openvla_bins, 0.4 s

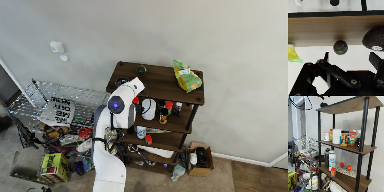R -54 -76 970, 16 -33 93, -98 -17 11, 88. Camera 1469, 0 -65 -76

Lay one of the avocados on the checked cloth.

134 110 139 129 126 125 255
